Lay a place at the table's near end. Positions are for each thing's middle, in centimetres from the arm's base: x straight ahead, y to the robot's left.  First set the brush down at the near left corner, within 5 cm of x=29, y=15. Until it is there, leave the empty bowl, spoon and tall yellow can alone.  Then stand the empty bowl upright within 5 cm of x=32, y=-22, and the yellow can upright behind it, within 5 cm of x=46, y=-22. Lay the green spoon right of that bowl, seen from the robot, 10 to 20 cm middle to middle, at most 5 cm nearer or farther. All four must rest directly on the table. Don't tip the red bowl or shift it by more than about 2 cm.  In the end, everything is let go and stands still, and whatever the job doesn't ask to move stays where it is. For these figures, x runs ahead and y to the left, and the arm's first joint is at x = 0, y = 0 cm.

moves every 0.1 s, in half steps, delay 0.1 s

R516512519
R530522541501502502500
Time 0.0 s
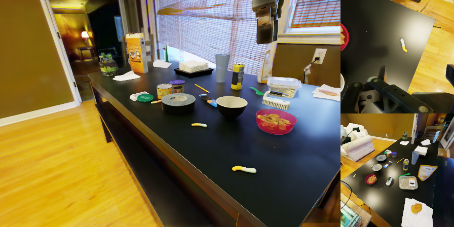C527 R548512330510599489445496417088e640401286

R547534562503504501500
R557542575
R561544580505504502500
R560544578505504502500
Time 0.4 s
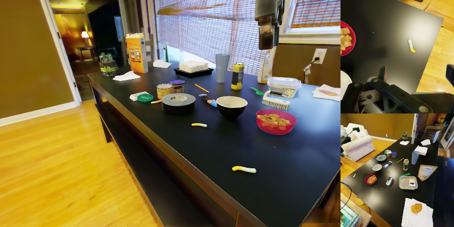C527 R554517339510599489443496418088e639401287

R558544577505504502500
R558544577506504504500
R558544577506504504500
R560544576506504504500
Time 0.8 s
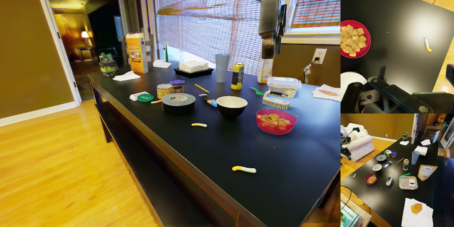C527 R562523349508599490440497420088e638400289

R561544575505504502500
R561544575505504502500
R560544576505504502500
R560544576505504502500
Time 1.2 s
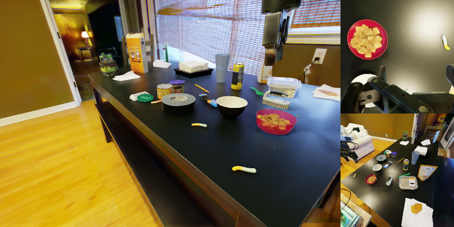C527 R570528360507599492437498422088e636400292

R559544574505504502464
R559544574505504502464
R559544574505504502467
R559544574505506502478
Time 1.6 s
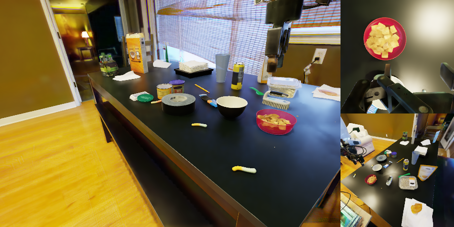C527 R578534370505600493435498424064e632400298

R560544576505506502488
R560544576505504502500
R559542579505504502500
R558542581504504500500
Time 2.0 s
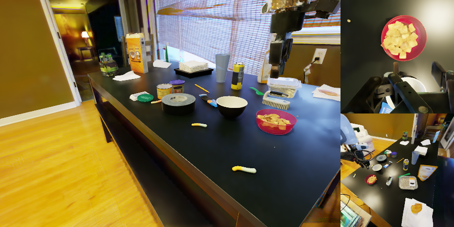C527 R586540380503600495432498427053e629400305

R556542582504504500500
R557542584504504500500
R557542584504504500500
R558544581504504500500
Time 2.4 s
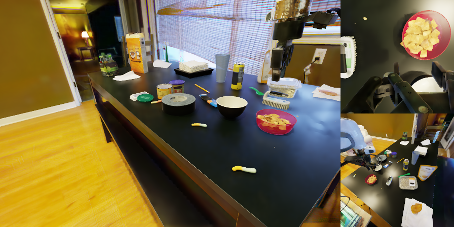C527 R594546391502600496429499429053e626401313

R556544582504504503500
R555544580504504503500
R553544581504506503500
R553544581504506503500
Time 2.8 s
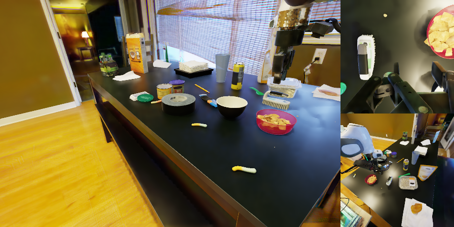C527 R602551401502600498427500431053e623404323

R537534560
R534532555
R531528552504502503500
R533526551
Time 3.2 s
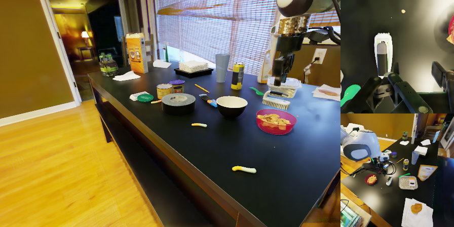C527 R608556409502600498426500433053e620407330

R525520539
R523518536
R519514531503502501500
R518512529
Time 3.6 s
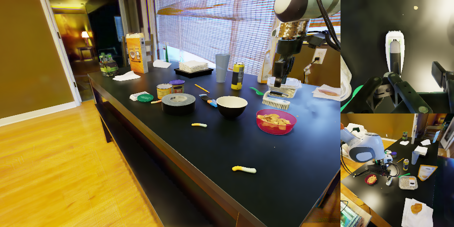C527 R611559414502600499426500433053e620409335

R517512527
R516512526
R515512524
R515512524502502504500
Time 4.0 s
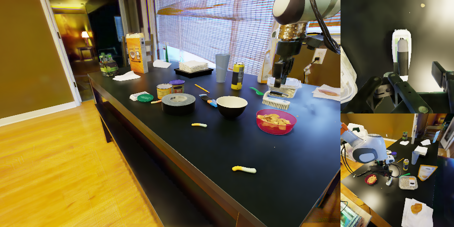C527 R613560416502600499425501434053e619411337

R515510522
R513508518
R508506512
R504504509
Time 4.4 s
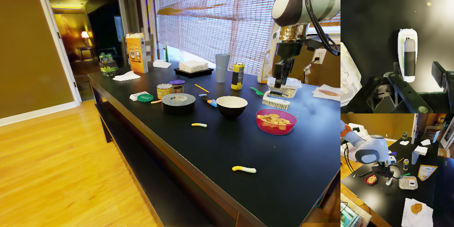C527 R615561418502600499425500434053e619412339

R501502506
R501500506
R501500506
R500500504
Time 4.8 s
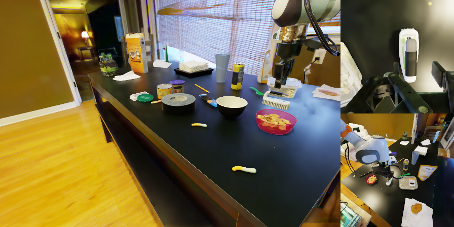C527 R615561419501600499425500434053e619412339

hold
hold
hold
hold
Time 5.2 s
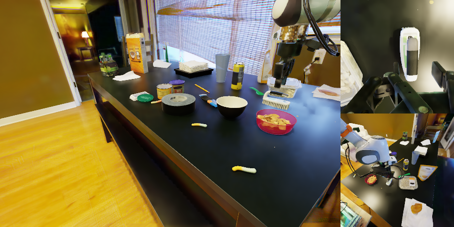C527 R615561419500600500425500434053e619412340

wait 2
R502524499502498499500
R504546498
R503560496
R505568496
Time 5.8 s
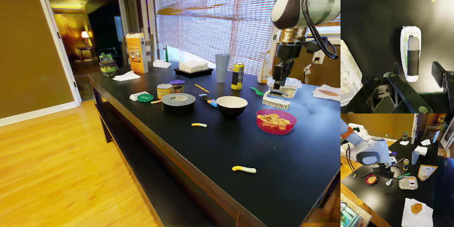C527 R615565419500600501425501434053e619414342

R503556496
R503542501
R500524504
R499510507
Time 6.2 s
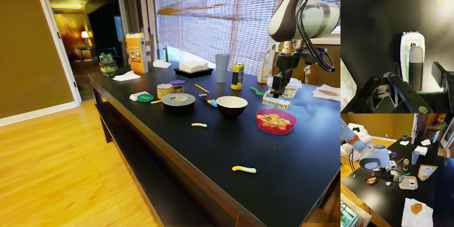C527 R615573418501600500425501434053e617418347

R498502505
R499500503
R499500503501498502460
R499502503500498500460
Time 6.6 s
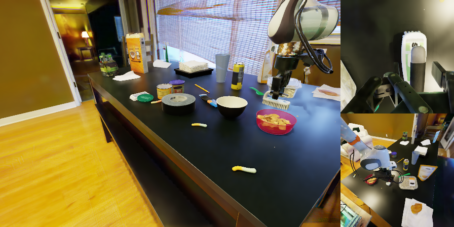C527 R615573419500600500425501434050e617418348

R500502500500498500460
R500500500500500500462
R500480500500500500472
R500460500500500500481
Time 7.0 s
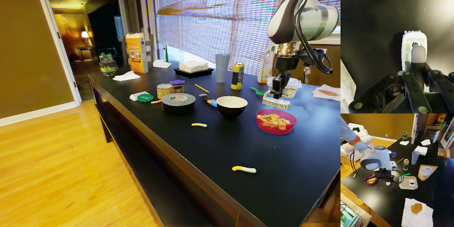C527 R615573419500600501426501433017e617418348

R499432498498500501483
R502404495498500501483
R503414488497500499483
R503434483
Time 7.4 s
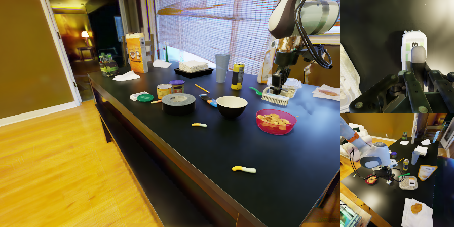C527 R615566422499600502426501433017e618416345

R504460476
R504480471494500496490
R504488471494502496490
R505488473494502496490
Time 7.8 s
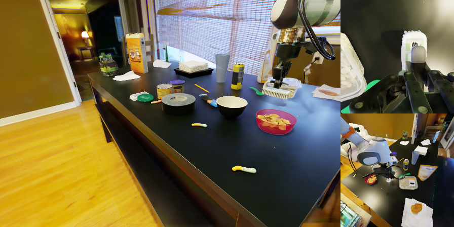C527 R615563422499600502426500433017e619413341

R504486480
R502486486
R501488493
R501494497
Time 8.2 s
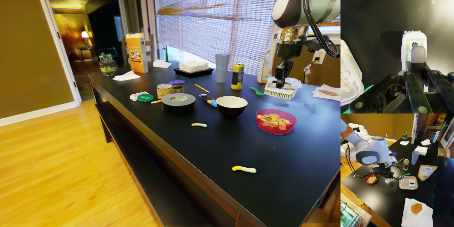C527 R615561419500600500426500433017e620412340

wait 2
R499504503
R500504504
R500504504
R500504504
R500504504
R500504504
R500504504
R491484491
R484464479
R468458455
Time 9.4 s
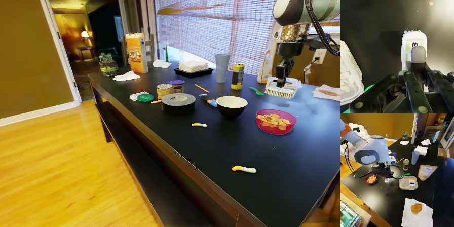C527 R615560418500600500426500433017e620411337

R457456432
R451464413
R450472402
R452478401
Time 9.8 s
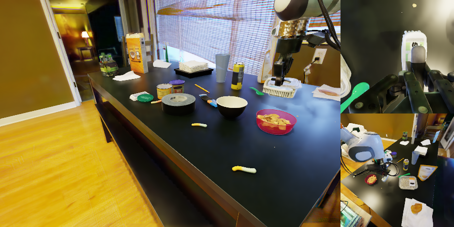C527 R608557410501600499426500433017e620408331

R451482404
R451482408
R448484412506500504490
R447484414506500504490
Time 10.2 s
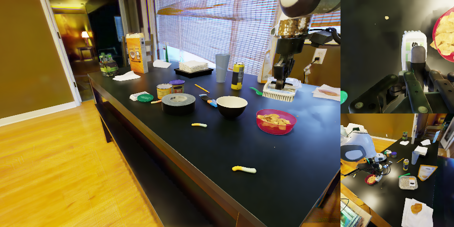C527 R601556396502600497426499433017e621405324

R445484415506500504490
R445484415508500503490
R446484417508500503490
R448484416506500504490
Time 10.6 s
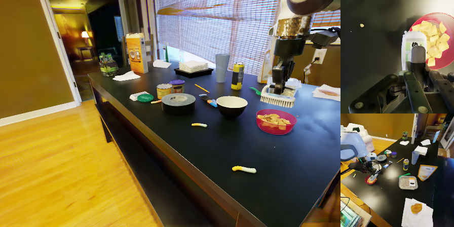C527 R593556384502600497426500433017e622402317

R448484416507502506490
R449484418507502506490
R449486418507500506490
R449486418506500504490
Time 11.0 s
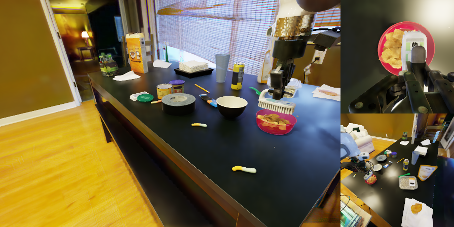C527 R585555371502600497426500433017e623401311

R447486419506500504490
R447488419507502506490
R447488419507502506490
R447492419505502506490
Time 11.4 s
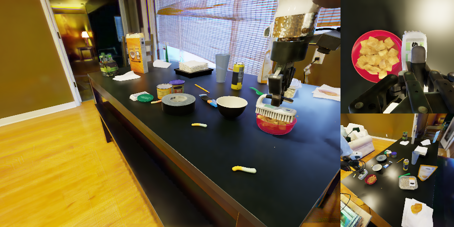C527 R577555359503600498426501432017e624400306

R447496419505502506490
R445502420505504506490
R446508422503504507490
R448520423503504507490
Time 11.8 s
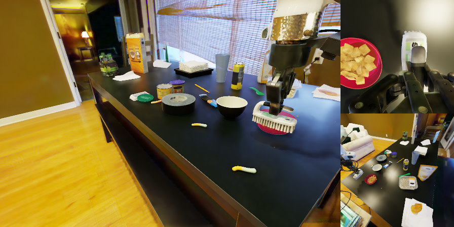C527 R569556347503600499427502432017e623400303

R450530426503504505490
R455546437503504505490
R463556449
R470558463
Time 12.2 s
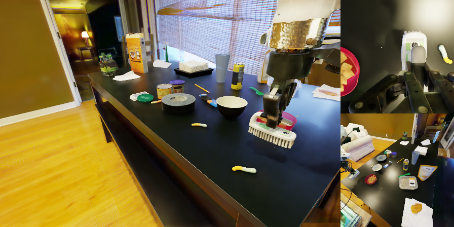C527 R563560337502600501426502433017e618401305

R478556477
R484550490
R484542499
R485536505
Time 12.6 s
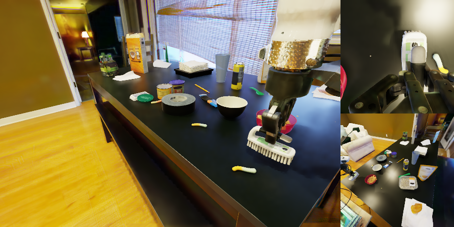C527 R563567333502600501426502433017e611403312

R485530505
R483526501
R483526501
R485524500
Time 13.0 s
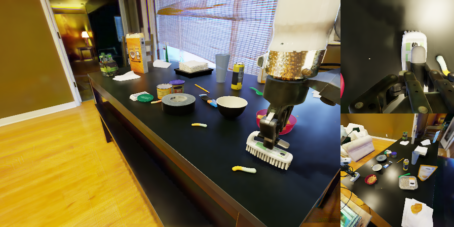C527 R562570333502600501426502433017e606406316

R485518500
R487512501
R487508501
R487506501
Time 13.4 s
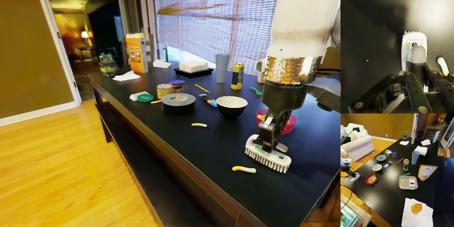C527 R562572333502600501426502433017e604407318

R487504501
R487504501
R490504502
R494504501
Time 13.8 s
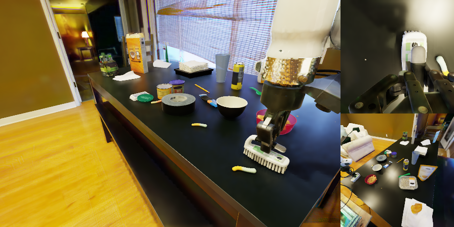C527 R561573334500600501425501433017e603407318

R498504501498500501540
R500502500500500500540
R500500500500500500540
R500500500500500500535
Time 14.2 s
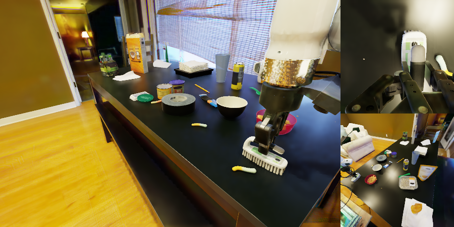C527 R561573334500600501425500433037e602408319

R500500500500500500525
R502500499500500500515
R502500499500500500506
hold
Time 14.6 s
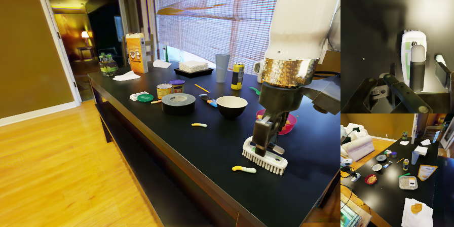C527 R560573334500600501425500433062e602408319

hold
R502474499
R502448499
R501424511501498497500
R511406524504496494500
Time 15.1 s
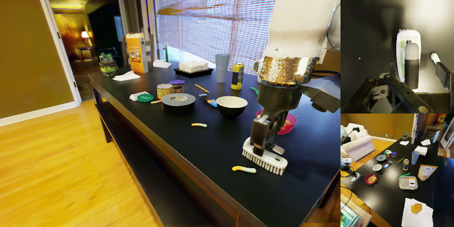C527 R558570333499600499424498435062e605406317

R514416549509496491500
R513430565510496489500
R508456578511498486500
R501474588510496484500
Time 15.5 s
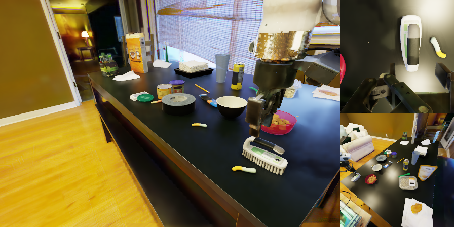C527 R557561341501600503425503434062e613403310

R494488591510498484480
R489498589508500485480
R484506589508502483483
R484510589508502483493
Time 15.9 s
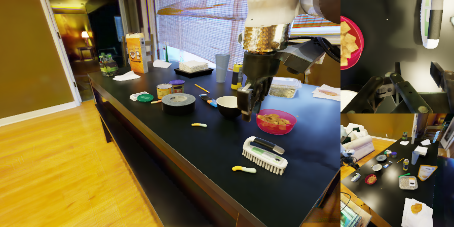C527 R555558354507599510426511433042e612403313

R482512590507502481500
R480512591508502483500
R481512593508502483500
R480510593509502482500
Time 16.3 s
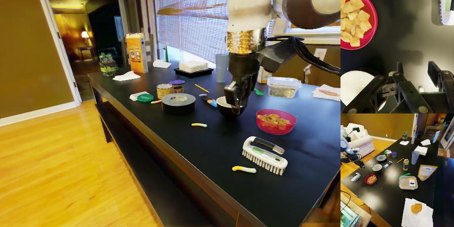C527 R553559367513598515427519434042e609406321

R487510566507502486500
R485508558505502487500
R486506551503500488500
R488504550505500487500
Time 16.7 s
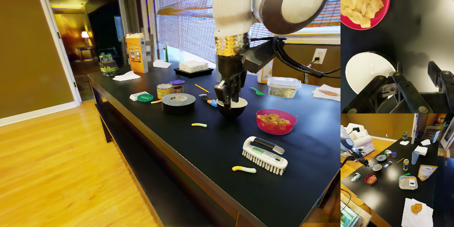C527 R550560377517597517428524435042e605409327

R491502537504500489500
R493502532503500492500
R495502527503500492500
R497500526503500492500
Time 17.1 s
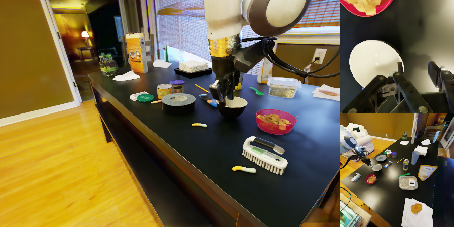C527 R549561383519596519428527436042e603411329

R498500525503500492500
R497500521503502492500
R499500521500502491500
R498500519500500491500
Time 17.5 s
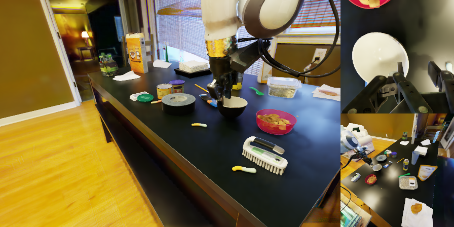C527 R548561386520596520428528436042e602412331

R499500516501500493500
R501500511501500493500
R503498505501500493500
R504498503499500494500
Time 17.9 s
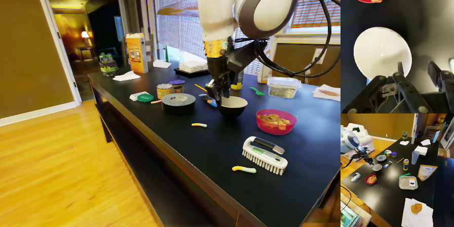C527 R547561388521596521428529437042e601413332

R503496501499500494500
R504496500499500494500
R504498498499500494500
hold
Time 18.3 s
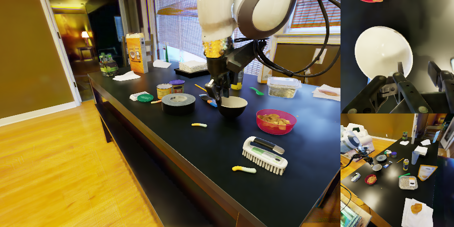C527 R548561389522595521429530437042e601413332

hold
hold
hold
hold
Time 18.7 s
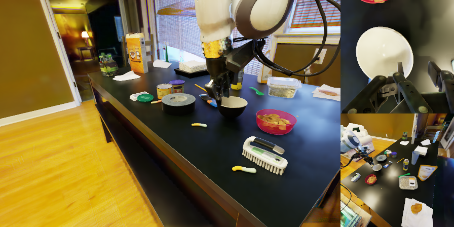C527 R548561389523595521429531437042e600414333

hold
R506520504
R511540510
R513554514
R509562515
R502556514
